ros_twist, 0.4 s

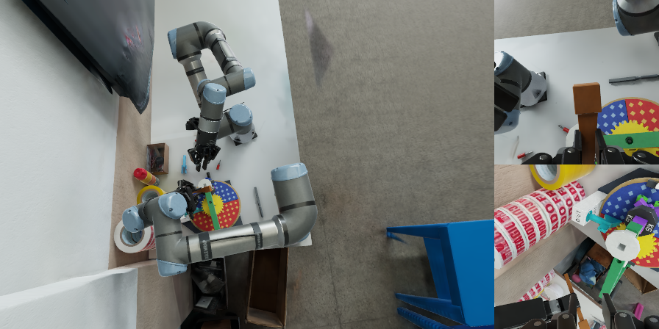R 272 -71 425, 50 52 -70, -81 -1 -59, 27. L 320 7 396, -59 -17 -79, 14 94 -32, 15. Camera 219 244 1429, -11 -24 -96, -91 42 0

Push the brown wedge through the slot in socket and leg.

right_twist: {linear: {x: -0.002, y: 0.029, z: 0.022}, angular: {x: 0.03, y: -0.12, z: 0.14}}
right_gripper: {position: 0.027}
left_twist: {linear: {x: 0.034, y: 0.017, z: 0.020}, angular: {x: -0.02, y: 0.03, z: -0.03}}
left_gripper: {position: 0.000}
